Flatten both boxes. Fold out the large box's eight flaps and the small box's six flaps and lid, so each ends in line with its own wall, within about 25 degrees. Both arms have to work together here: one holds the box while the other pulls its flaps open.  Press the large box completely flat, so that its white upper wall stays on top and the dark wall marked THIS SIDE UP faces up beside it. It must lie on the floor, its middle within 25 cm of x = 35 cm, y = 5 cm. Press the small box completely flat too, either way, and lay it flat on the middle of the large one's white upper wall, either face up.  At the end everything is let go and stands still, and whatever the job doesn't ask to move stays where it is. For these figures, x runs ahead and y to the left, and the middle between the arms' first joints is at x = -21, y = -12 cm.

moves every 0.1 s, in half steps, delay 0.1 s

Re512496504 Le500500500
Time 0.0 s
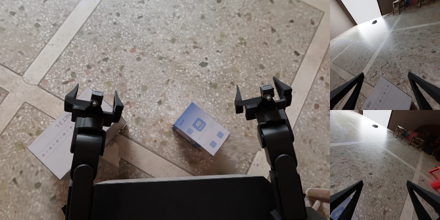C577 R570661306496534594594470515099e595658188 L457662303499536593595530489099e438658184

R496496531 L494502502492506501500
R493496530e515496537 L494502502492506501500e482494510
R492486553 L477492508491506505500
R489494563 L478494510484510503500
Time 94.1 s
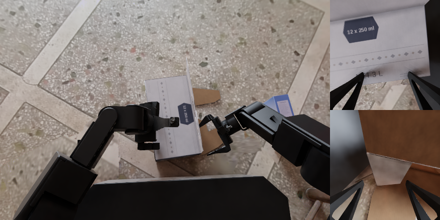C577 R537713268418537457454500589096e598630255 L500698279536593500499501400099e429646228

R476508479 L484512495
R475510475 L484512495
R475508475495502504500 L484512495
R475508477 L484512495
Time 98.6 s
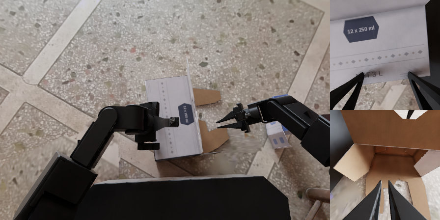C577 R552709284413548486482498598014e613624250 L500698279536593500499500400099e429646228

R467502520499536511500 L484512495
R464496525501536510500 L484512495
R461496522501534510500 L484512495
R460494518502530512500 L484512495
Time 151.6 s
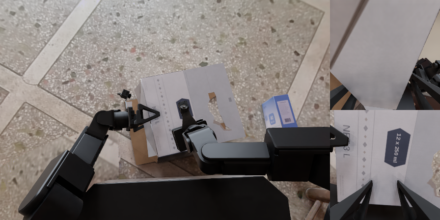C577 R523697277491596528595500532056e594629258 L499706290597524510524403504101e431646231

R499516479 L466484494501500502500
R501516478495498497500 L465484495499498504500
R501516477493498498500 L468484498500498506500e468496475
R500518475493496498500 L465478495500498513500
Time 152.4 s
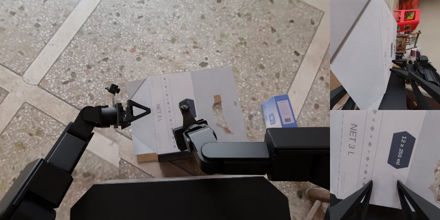C577 R524698277492596528595499531056e594629258 L492694291595530510530405500100e418641225

R493506479 L473540484491496510500
R493506479 L473542484491496510500
R493506479 L471542482489496510500
R493506479 L474536485491496510500
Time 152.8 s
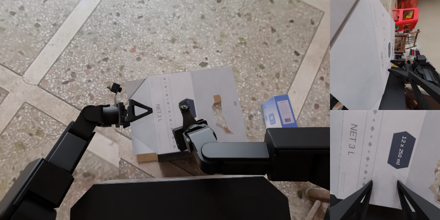C577 R524698277492596528595499531056e594629258 L492694291595531510531405500100e418641225

R493506479494498502500 L479528488494498506500
R493506479 L481518494497498505500
R493506479 L485510499
R493506479 L489504497
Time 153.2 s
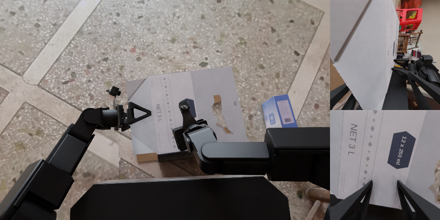C577 R523698277492596528595499531056e594629258 L490697289594533510533406503100e418642224

R493506479 L495502497
R493506479
R493506479
R493506479
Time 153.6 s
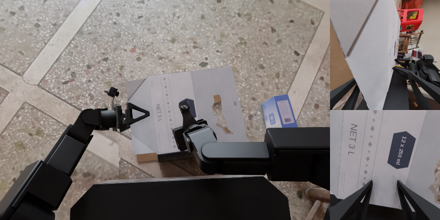C577 R523698277492596528595499531056e594629258 L489698289593534510534406503100e417641223

R493506479
R493506479 L501486508498500507500
R493506479 L501472516498500513500
R493506479 L505438515504504518500
R493506479 L510416516504504520500
R493506479 L527406504508510516492
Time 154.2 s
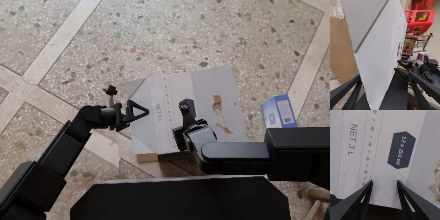C577 R523698277492596528595499531056e594629258 L487696290588547510546412510100e413638224

R493506479 L539412496508516516492
R493506479 L559426493506518511475
R493506479 L566436497508518504479
R493506479 L568460501504512499484
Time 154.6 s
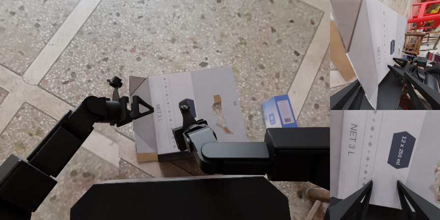C577 R523698277492596528595499531056e594629258 L492684289581559505558419506075e409632227

R493506479 L571476506503508495495
R493506479 L561482505504506494500
R493506479 L539484504503504495500
R493506479 L487484504501502497506
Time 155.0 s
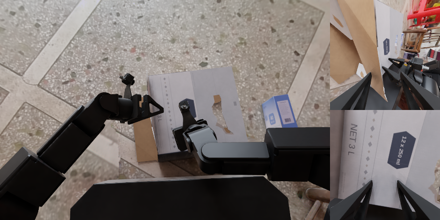C577 R523698277492596528595499531056e594629258 L500681289581559502559419503065e411632230

R493506479 L455480505503502497506
R493506479 L429482507
R493506479 L417486509500496500507
R493506479 L424488506499496498506
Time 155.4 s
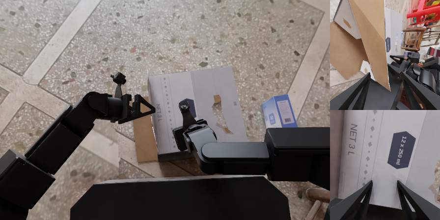C577 R523698277492596528595499531056e594629258 L491679289581558501558419500071e407630228

R493506479 L442490505
R493506479 L451498504506500498505
R493506479 L458502501511506494505
R493506479 L467514496519510494505
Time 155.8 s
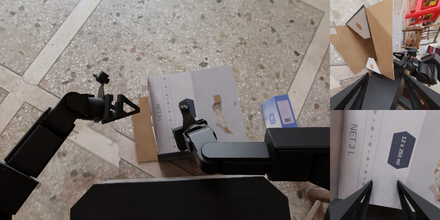C577 R523698277492596528595499531056e594629258 L481677288583556501556417496078e402626225

R493506479 L472522497525512494500
R493506479 L487532492527514491500
R493506479 L495538491527514491500
R493506479 L506540492526514489500
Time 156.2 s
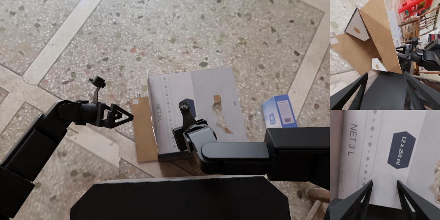C577 R523698277492596528595499531056e594629258 L476681286586552501550418472081e401627222

R493506479 L523536492527514487500
R493506479 L528532495525514485505
R493506479 L523532494525516487505
R493506479 L520534497528514489505
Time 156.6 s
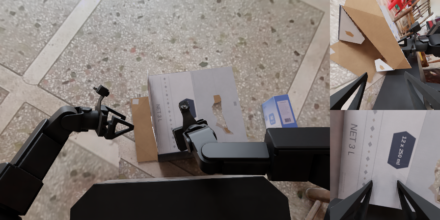C577 R523698277492596528595499531056e594629258 L478688282589545499538424448084e406632222

R493506479 L519530500527514487500
R493506479 L522528501527514487500
R493506479 L522526508528512489500
R493506479 L523520511528512484500
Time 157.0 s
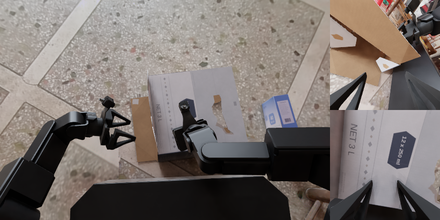C577 R523698277492596528595499531056e594629258 L480695277591540495524435428087e413637225

R493506479 L525518511528512484500
R493506479 L527516516528508482506e552524523
R493506479 L532502521528506476506e525492544
R493506479 L525500513532516481505
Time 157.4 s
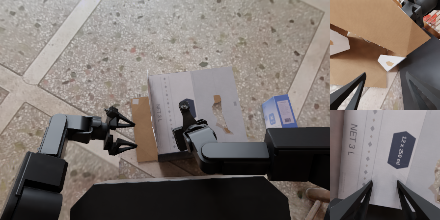C577 R523698277492596528595499531056e594629258 L482703275594534492511450414091e421641228

R493506479 L528508501534524489500
R493506479 L522522484532526494500
R493506479 L515524482529522492500
R493506479 L509514490516512497500
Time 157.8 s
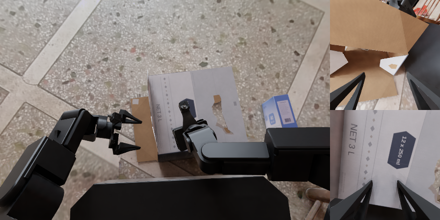C577 R523698277492596528595499531056e594629258 L486707273595527486493475403094e424637238

R493506479 L514508497513510496500
R493506479 L518506504520512491500
R493506479 L518516496518514496500
R493506479 L523506501509508495500
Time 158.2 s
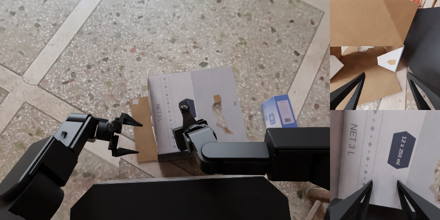C577 R523698277492596528595499531056e594629258 L485710272595527482485487402094e425636239

R493506479 L527502504508506493505
R493506479 L523504505513508494505
R493506479 L523506501513510496500
R493506479 L526506502513510496500
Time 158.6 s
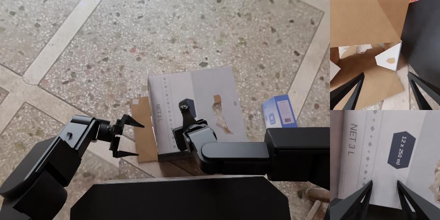C577 R523698277492596528595499531056e594629258 L486712271595525480481493402098e427637240

R493506479 L526504502513508494500e523498520
R493506479 L525502504507504496500
R493506479 L516498505
R493506479 L516494509
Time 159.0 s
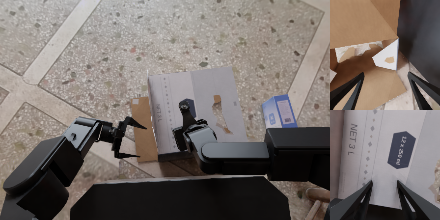C577 R523698277492596528595499531056e594629258 L487714269594525478477499403098e429637242

R493506479 L518492511
R493506479 L518492511
R493506479 L518492511
R493506479 L516492509
R493506479 L510496505
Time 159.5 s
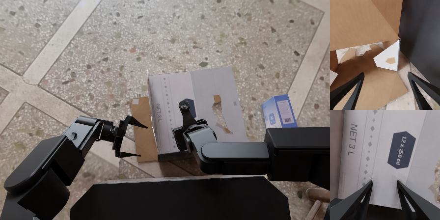C577 R523698277492596528595499531056e594629258 L489713270594524477477500403098e429637242

R493506479
R493506479
R493506479
R493506479
R493506479
R493506479 L528508490
R493506479 L552514480
R493506479 L564510472
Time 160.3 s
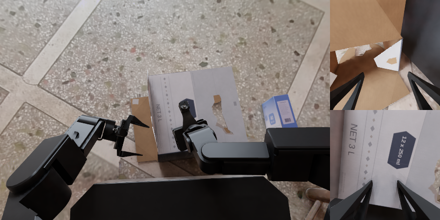C577 R523698277492596528595499531056e594629258 L491714271594527478477500403098e431637243

R493506479 L557512468496502495500
R493506479 L543508477
R493506479 L533508487
R493506479 L521506489
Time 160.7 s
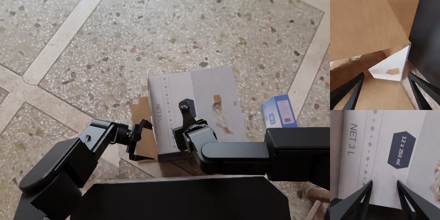C577 R523698277492596528595499531056e594629258 L501716267594525476476500403098e435640242

R493506479 L519506487
R493506479 L519506487
R493506479 L517506488
R493506479 L519506487
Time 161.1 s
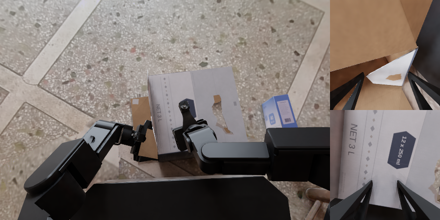C577 R523698277492596528595499531056e594629258 L505717266594525476475500403098e437642241

R493506479 L520506489
R493506479 L517506488
R493506479 L511506490
R493506479 L506504492
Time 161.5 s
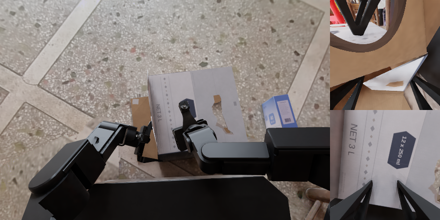C577 R523698277492596528595499531056e594629258 L507718265594525476475500403098e439642241

R493506479 L504504492
R493506479 L502504493
R493506479 L502504493
R493506479 L502504493
R493506479 L502502493
R493506479 L502502493
